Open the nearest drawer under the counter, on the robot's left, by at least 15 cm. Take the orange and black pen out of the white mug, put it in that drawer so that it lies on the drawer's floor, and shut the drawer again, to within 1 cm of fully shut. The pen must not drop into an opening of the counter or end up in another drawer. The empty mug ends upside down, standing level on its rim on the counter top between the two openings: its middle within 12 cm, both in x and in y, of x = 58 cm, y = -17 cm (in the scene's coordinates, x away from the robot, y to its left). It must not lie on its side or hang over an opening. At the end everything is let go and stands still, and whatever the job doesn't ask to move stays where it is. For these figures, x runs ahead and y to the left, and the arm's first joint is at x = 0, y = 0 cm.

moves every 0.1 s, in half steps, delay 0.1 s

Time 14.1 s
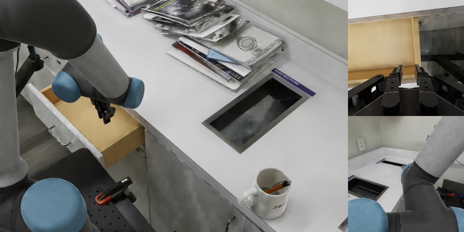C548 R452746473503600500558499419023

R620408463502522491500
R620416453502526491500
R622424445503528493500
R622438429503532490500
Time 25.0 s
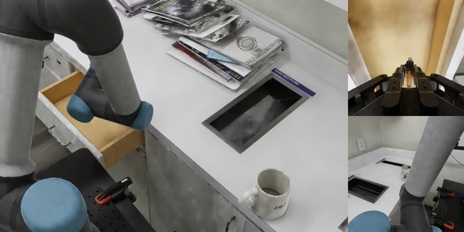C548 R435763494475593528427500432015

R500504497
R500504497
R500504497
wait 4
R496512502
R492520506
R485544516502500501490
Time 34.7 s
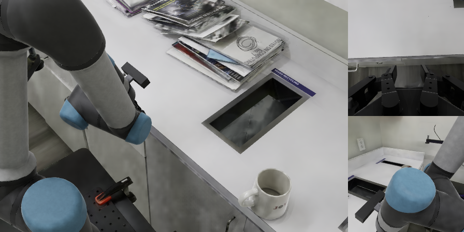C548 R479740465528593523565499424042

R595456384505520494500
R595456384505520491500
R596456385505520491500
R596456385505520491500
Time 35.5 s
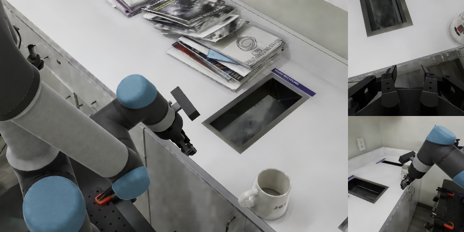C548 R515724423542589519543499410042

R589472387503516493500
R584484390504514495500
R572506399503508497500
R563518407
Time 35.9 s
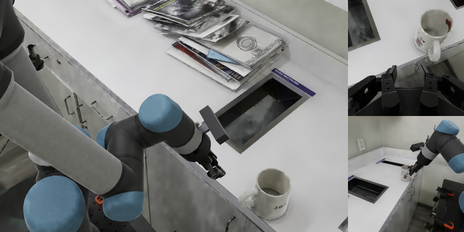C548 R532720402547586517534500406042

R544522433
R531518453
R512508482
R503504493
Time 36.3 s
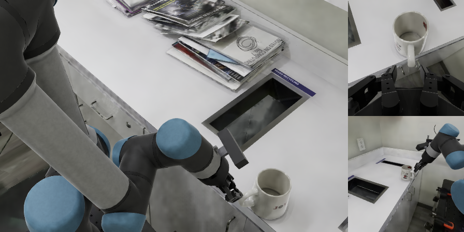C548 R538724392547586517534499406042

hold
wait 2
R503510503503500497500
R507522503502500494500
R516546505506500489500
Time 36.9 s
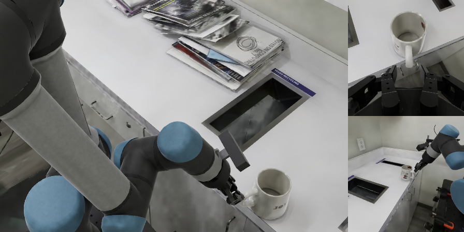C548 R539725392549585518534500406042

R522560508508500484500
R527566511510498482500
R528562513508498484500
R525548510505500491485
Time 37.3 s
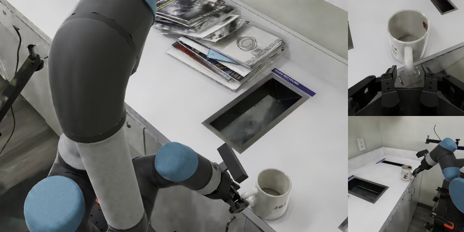C548 R544736394558578522535500406042

R519538508502500494485
R513518506500500497460
R506512505501500498473
R503502503500500500475
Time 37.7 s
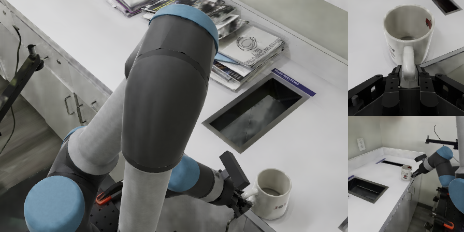C548 R547740395560577523535500406017

R499502502500500500484
R497502500500500500484
R497502500502500501484
hold
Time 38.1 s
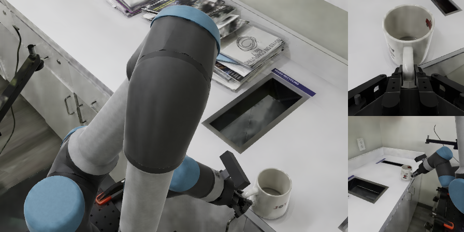C548 R547740395561576523535500406017

hold
hold
hold
R499496502497500503490
R499492502498500506490
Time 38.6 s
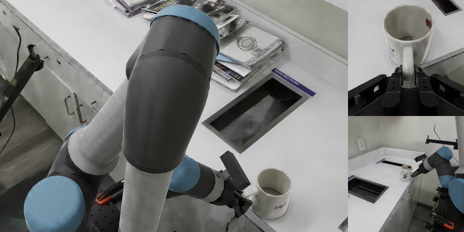C548 R547740395560577523535501406017

R502476501493500515490
R506464502491498521490
R513446506486498533490
R518442510483498540490
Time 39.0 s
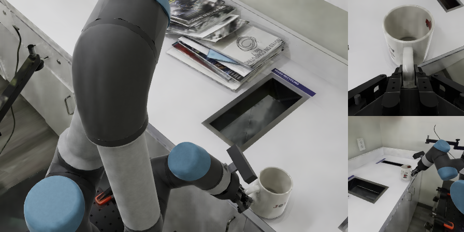C548 R547736395548585519536501407016

R524436512482498545490
R526440513479498545490
R529446516482498545490
R530450517481496546490
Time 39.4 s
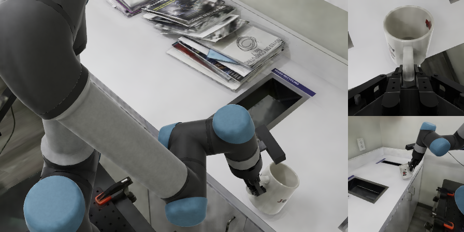C548 R551726397520598508536500407017

R533456517481496546490
R535462518481496546490
R536472519481498546490
R538478520481498546490
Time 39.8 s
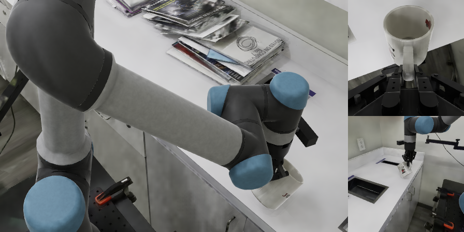C548 R557719400489599496538501408017

R539486522478498546490
R539492522479498545490
R539500522481498546490
R542506521481498546490
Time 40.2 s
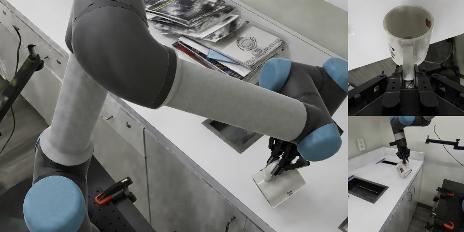C548 R564718404460590483539500408017

R542512521479496545490
R539516522480496543490
R527514517485498531490
R521510512490500522490
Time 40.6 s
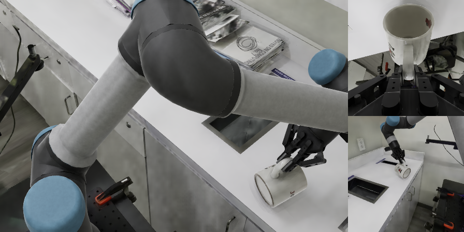C548 R571720407438573473541500409017

R511504506495500509490
R506502502
hold
hold
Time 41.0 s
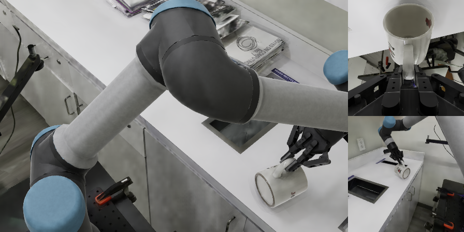C548 R572721408435570471540500408017

R500496503
R500496503
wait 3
R500500500
R500502500
R500504500
R500504500
R500506500
R498506499
R498508499
R498510499
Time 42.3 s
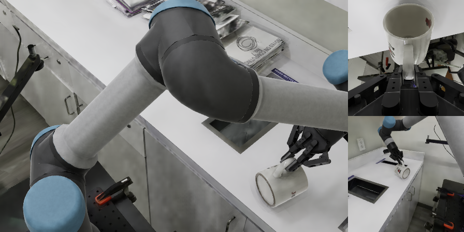C548 R572722408435571471541500409017

R498510499
R498512499
R498512499
R498510499
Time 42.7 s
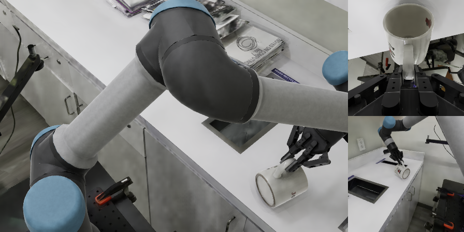C548 R572722408436571471541500409017

R497510500
R497512500
R498512499
R500500500
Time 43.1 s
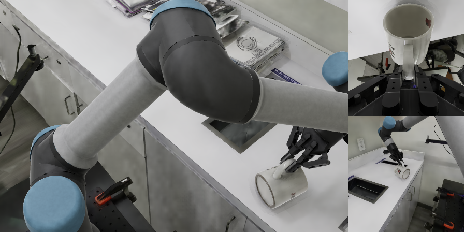C548 R572723408435571471541500409017

hold
hold
R500506500
R500506500
hold
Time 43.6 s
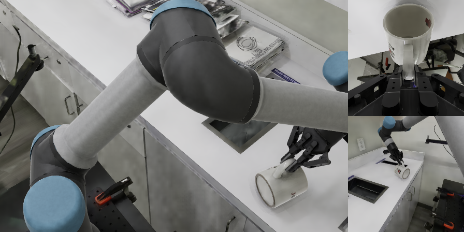C548 R572723408435570471541500409017

R500500500500500500514
R500500500501500498510
R500500500500500500510
hold
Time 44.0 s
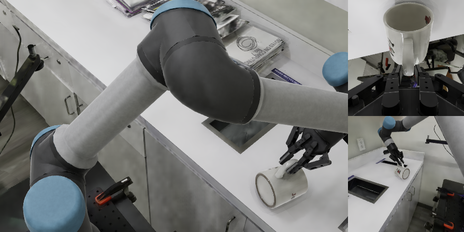C548 R572723408435571471541500409027

hold
hold
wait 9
R500500500503500493500
R500502500506500487500
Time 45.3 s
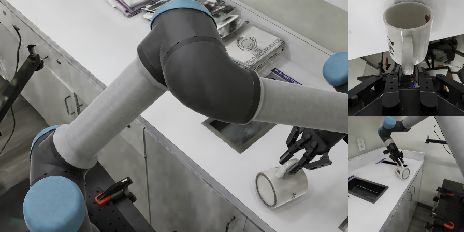C548 R572723408436571471541500409027

R500504500513500472500
R502504501516500464500
R503504500521500452500
R504504501522500451500
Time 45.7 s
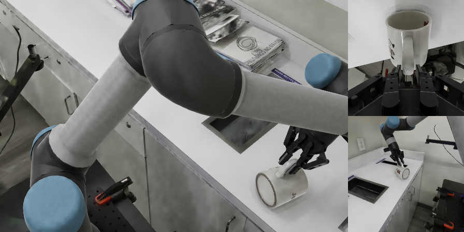C548 R572724409453585478541500409027

R503506500523500449500
R504504501523500449500
R503504500523500449500
R503504500523500449500
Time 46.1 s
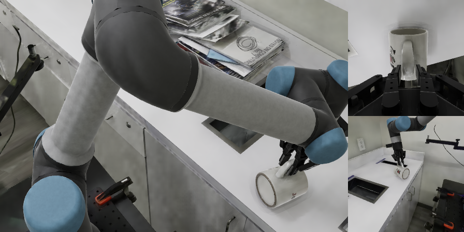C548 R573725409484598492541499409027

R503504500523500452500
R504502501523500449500
R504500501523500449500
R503498503523500449500
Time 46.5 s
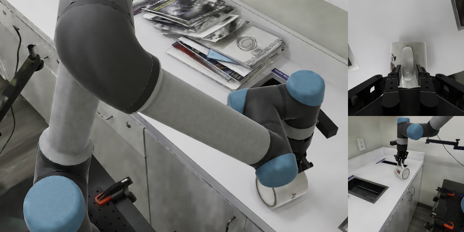C548 R574725409516598507541499409027

R504498501523500452500
R504498501522500451500
R504500501522500451500
R502500501522500454500
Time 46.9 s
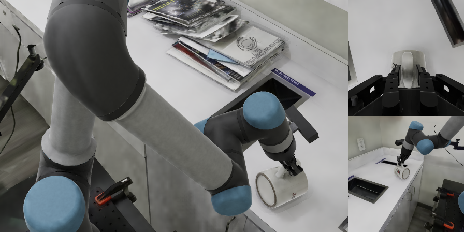C548 R575724409546586520541499409027

R502502501518500465473
R500504500513500474473
R500506500506500487476
R498506499504500495484
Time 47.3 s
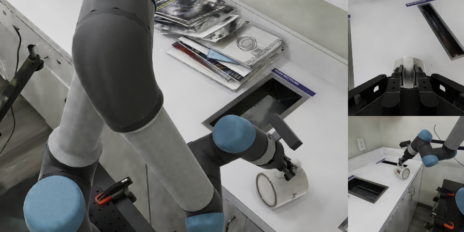C548 R575724410562574527541499409017

R498506499500500503484
R498506499500500503484
R498506499
R497506500
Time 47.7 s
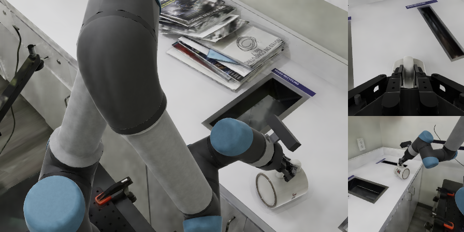C548 R575724409562574527541499409017

R497506500
R497506500
R498506499
R497506500
R497506500
R497506500
R497500500
R496496499499502504490
R491486498495502516490
R488478496490502525490
R485476496484500536490
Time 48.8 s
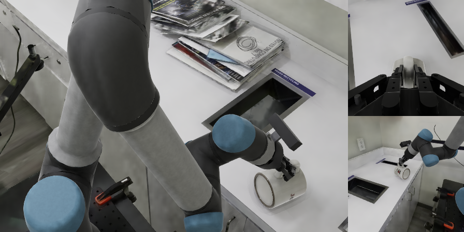C548 R573722409555580525540501408017

R485480493482500542490
R487484494479498545490
R487488494479498545490
R490492497478498546490
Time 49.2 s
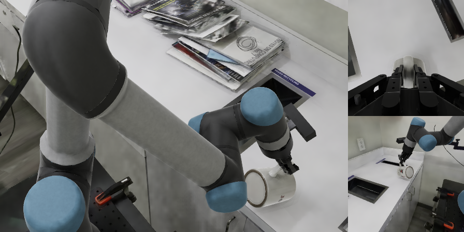C548 R570721407529595514540501409017

R493494497478500546490
R497498497478500546490
R498502499479500548490
R502504501479500548490
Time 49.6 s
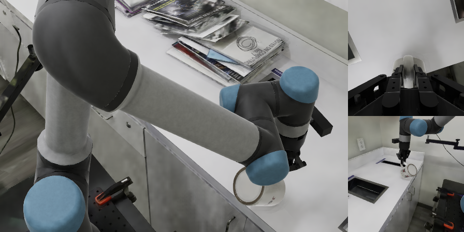C548 R568721406499600500540500408017

R505506504479500548490
R512514507478500546490
R520520511479498548490
R533526517479498545490
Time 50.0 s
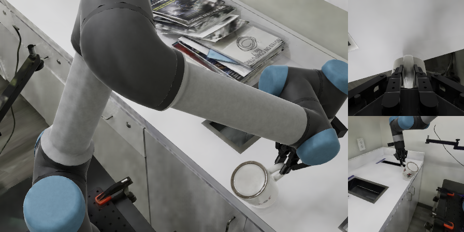C548 R569723407468594486540500408017

R543530520479500545490
R555534524481500539490
R558534527484500536490
R557534528487500528490
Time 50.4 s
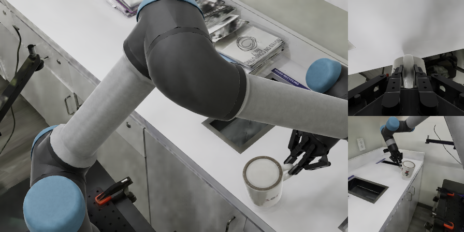C548 R578729411445580476540500409017

R554534526488500524490
R546536522492500516490
R540538520496498512490
R531536515
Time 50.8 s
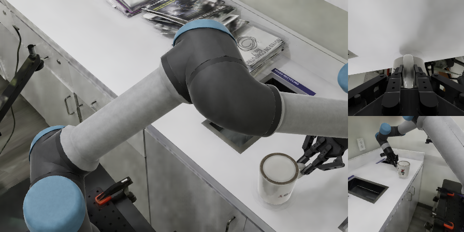C548 R587735415435571472540500408017

R527534514
R521530512
R517528511
R512520507
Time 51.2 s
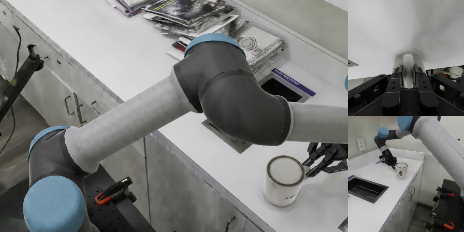C548 R591741417435570471541501409017

R508514506
R503508505
R502506504
R500502503
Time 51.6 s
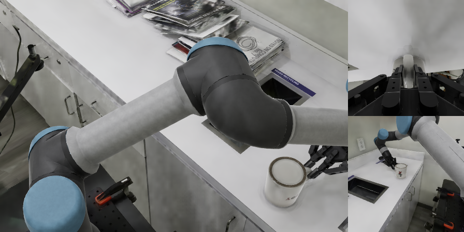C548 R592742417435570471541501409017

R500502503
R500502503
R502502504
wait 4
R500504500
R500506500
R500508500
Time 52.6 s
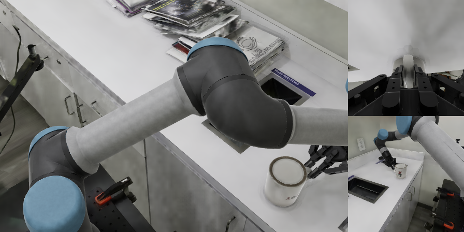C548 R592743417435570471541500409017

R500500500
hold
hold
hold
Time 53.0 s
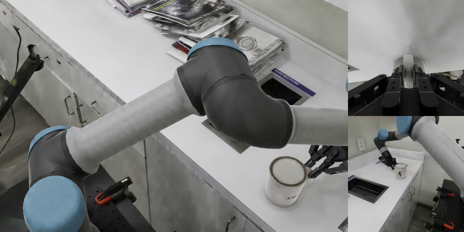C548 R592743417435570471541500409017

hold
R500502500500500500528
R500502500500500500528
R500502500500500500528
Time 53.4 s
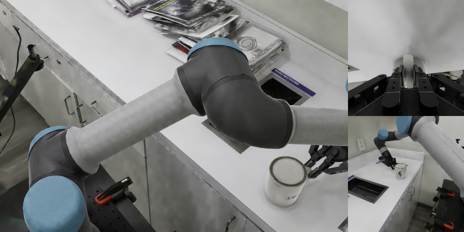C548 R593743417435570471541500409027

R498502499500500500518
R498500499500500500507
hold
hold
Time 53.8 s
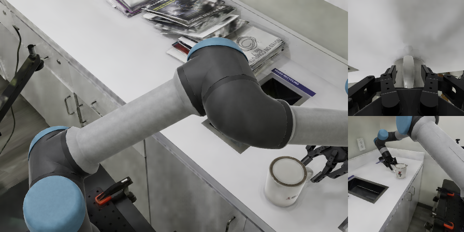C548 R592743417435570471541500409045

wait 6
R502498501
R509490505
R515484507
R528468513
R534456515
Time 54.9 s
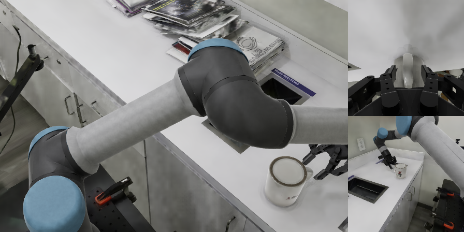C548 R595739418435571471541500409045

R535442518
R529438516
R518450512
R511466509
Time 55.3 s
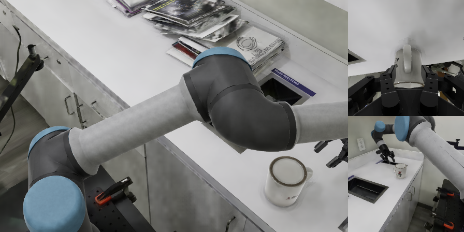C548 R601727421435571471541500409045

R502488504
hold
R499508502
R499506502
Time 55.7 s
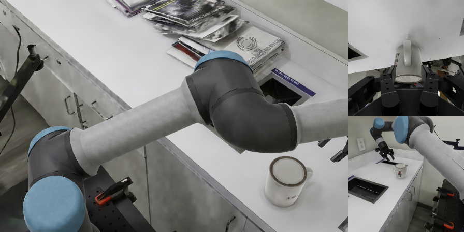C548 R601725421435571471541500409045

R499506502
R499504502
R499504502
hold
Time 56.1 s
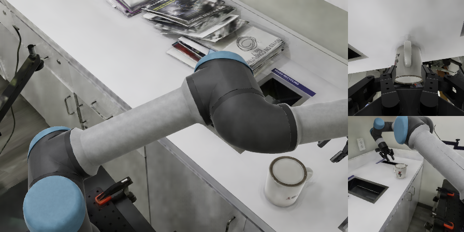C548 R601726421435570471541500409045

hold
hold
hold
hold
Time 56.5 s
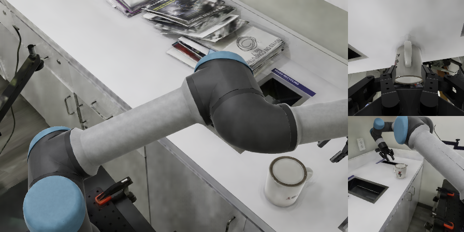C548 R601726421435570471541500409045

hold
hold
hold
hold
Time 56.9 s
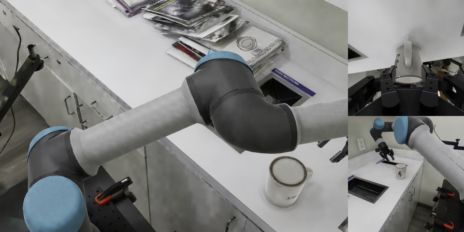C548 R601726421435570471541500409045

hold
hold
hold
hold
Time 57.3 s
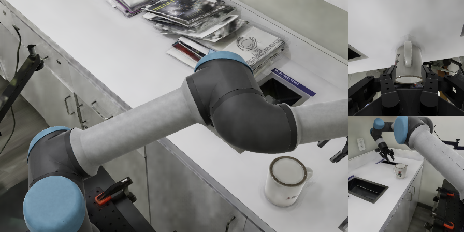C548 R601726421435570471541500409045

done
